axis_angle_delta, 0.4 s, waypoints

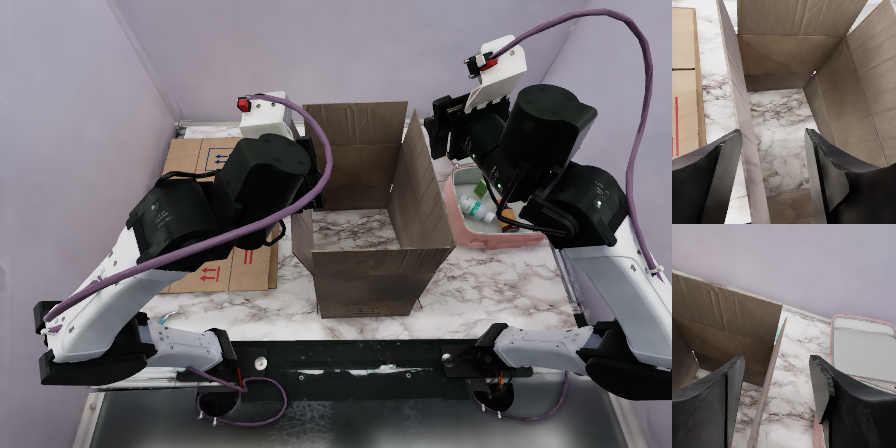R 300 -134 469, 96 26 -13, 28 -95 17, 53. L 221 94 416, 88 -23 -41, -13 -96 25, 54. Camera -114 44 854, 49 -1 -87, -1 -100 0

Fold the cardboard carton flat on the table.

right position: 4.1 0.8 -1.4; rotation: 0.71 0.65 -0.26 9.9; gripper: 5.3
left position: 2.3 2.3 -2.0; rotation: 0.25 -0.17 0.95 13.7; gripper: 5.4
